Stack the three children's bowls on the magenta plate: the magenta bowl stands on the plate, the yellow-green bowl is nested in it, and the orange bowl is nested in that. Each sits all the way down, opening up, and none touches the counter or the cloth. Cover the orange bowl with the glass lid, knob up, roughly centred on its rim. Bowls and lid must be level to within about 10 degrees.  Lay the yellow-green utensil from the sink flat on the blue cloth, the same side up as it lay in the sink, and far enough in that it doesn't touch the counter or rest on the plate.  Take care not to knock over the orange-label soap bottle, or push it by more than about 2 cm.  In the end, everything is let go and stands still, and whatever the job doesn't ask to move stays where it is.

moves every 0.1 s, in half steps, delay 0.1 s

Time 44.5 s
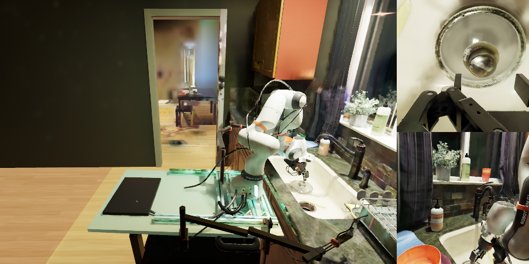C521 R696728603527596508488495599068e635572577

R515560507
R519556506
R522550506
R519532506
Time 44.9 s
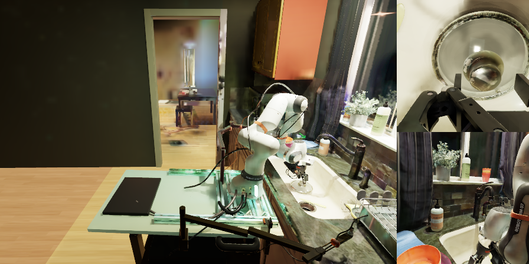C521 R697736603525597507488496599068e639578579

R515518507
R511506505
R508500504
R505498504502500496460
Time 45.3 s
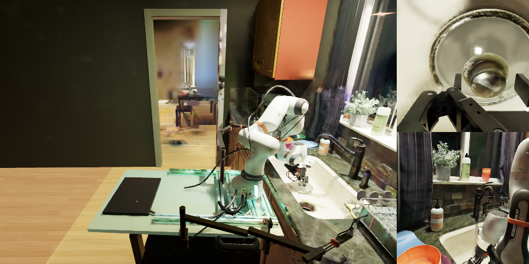C521 R698739604525597507488496599068e641582580

R505498504502500496460
R504500502502500496460
R503500500500500497460
R499502498502500499460
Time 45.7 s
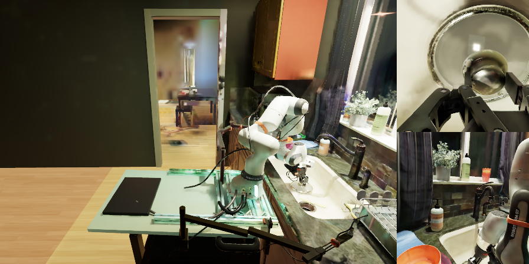C521 R699739604526596508488495599045e641582580

R497502500500500500460
R497502500500500500460
R497502500500500500460
hold
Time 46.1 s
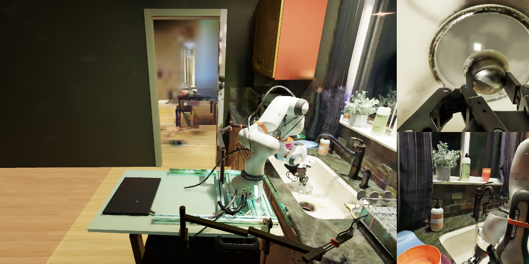C521 R699739604527596508488495599043e641582580

hold
R496502498
R496502498
R496502498
R496502498
R496502498
R496502498
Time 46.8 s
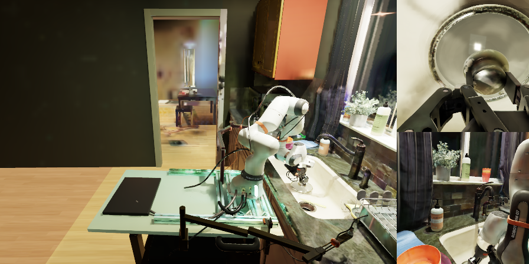C521 R699739605527596508488495599043e641582580

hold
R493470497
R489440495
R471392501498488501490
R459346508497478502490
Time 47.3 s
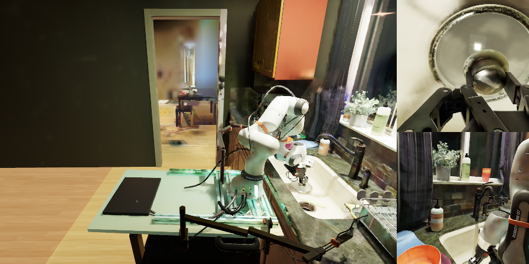C521 R698738604527596508488495599043e640580579

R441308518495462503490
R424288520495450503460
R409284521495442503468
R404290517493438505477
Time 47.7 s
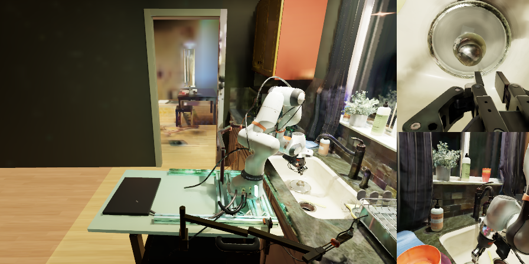C521 R692717609525596512470496595019e628565573

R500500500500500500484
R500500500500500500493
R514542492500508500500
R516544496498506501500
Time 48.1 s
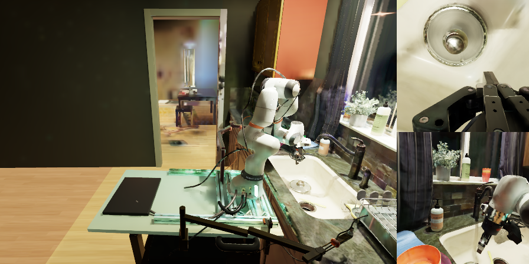C521 R686703611522597514457497590000e616553563

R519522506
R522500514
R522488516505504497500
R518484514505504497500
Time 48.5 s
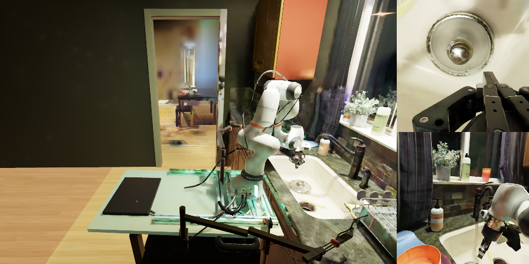C521 R686709610521597512458498591000e620556567

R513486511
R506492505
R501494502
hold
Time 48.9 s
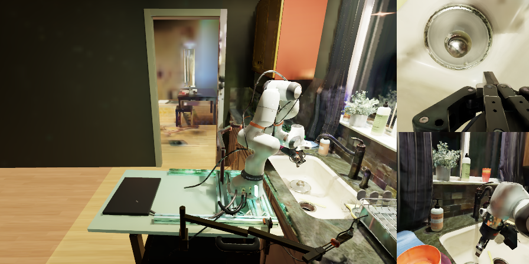C521 R688707611523596513460497592000e620556567

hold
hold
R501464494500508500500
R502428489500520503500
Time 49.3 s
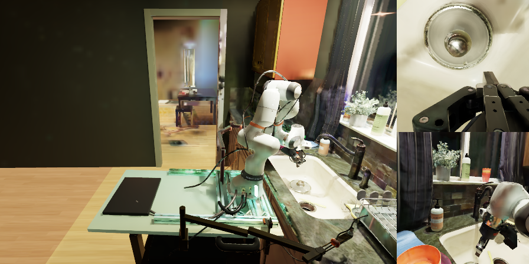C521 R688707611523596513460497592000e620556567

R506460481501530504523
R505502477502536506523
R507584468500536507540
R512650459497534507540
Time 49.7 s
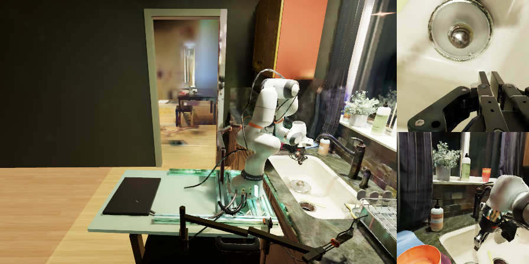C521 R691702610524596512471495596015e617555566

R517662466498528504540
R524656478498524504539
R523608494500516503530
R519562506500510500521
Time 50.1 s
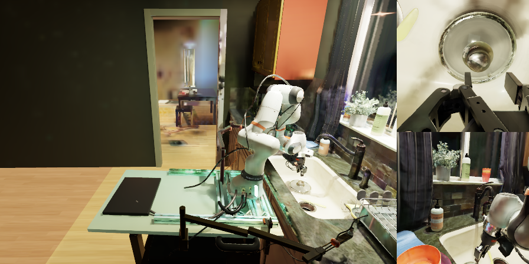C521 R691721603522597508484496599050e628564573

R515528511502508499513
R509510513503506498500
R504504509
R502506506
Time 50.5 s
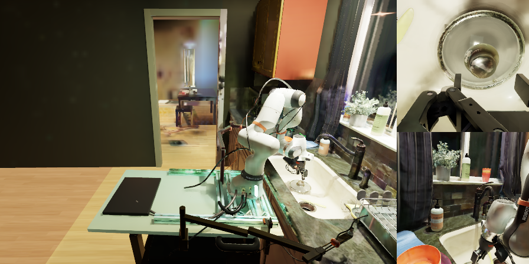C521 R693726604523597507486496599068e632569576

R501508502
R502508499
R502506499
R503504500
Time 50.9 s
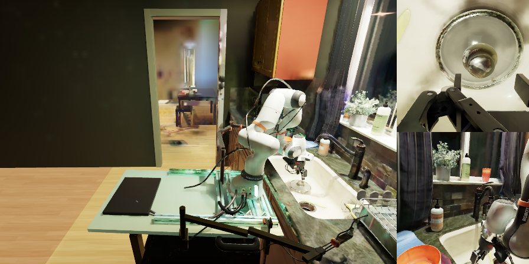C521 R693726604523597508488495599068e632570576

hold
hold
hold
hold
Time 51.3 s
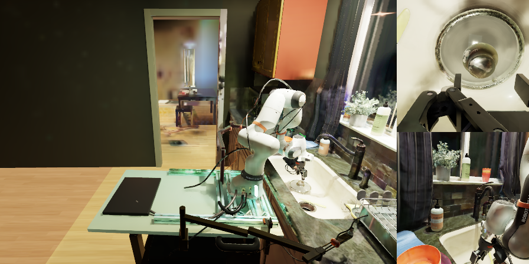C521 R694727604523597508488495599068e633571576

hold
R502520503
R508540504
R512554506
R515562504498500501500
R516560506
R516554506
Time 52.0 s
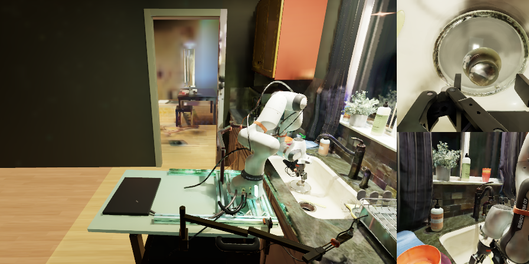C521 R694733604523597507488495599068e637575578

R512536506
R509520506
R506508505
R505502504
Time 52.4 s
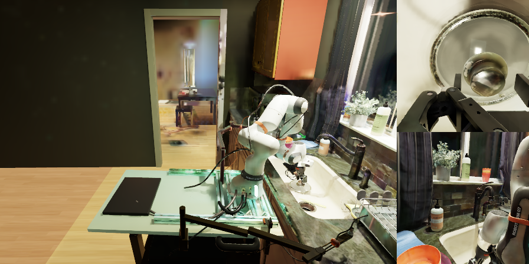C521 R696739605523597507488496599068e640580580

R504500502500498500460
R501500502500498500460
R500502500500498500460
R499502498500500500460
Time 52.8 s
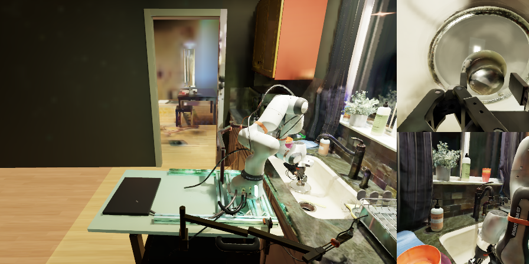C521 R696739605523597507488495599051e640581580

R499502498500500500460
R499502498500500500460
R499502498500500500460
R499502498500500500460
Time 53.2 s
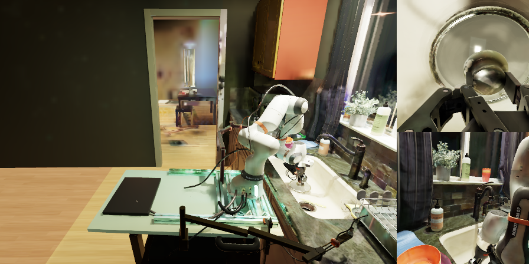C521 R696739605523597507488495599043e640580580

R494468499
R490434497
R466384487498488501490
R445340478497476502490
R412308462495460503490
